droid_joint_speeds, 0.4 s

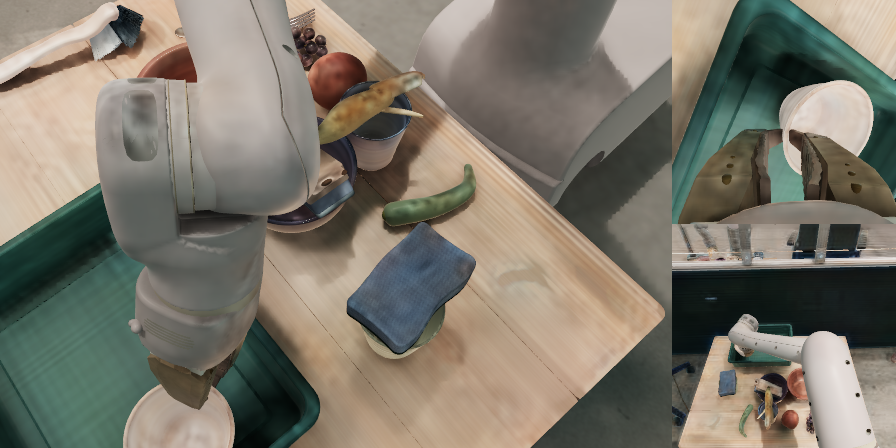R joints 8 67 62 56 -67 65 -54, 748 153 64, 33 15 -93, 84 40 36, 26. Camera 731 315 597, -30 -34 -89, -74 67 0

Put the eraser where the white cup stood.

[-0.08, -0.18, 0.07, 0.13, 0.07, 0.10, 0.03, 0.83]
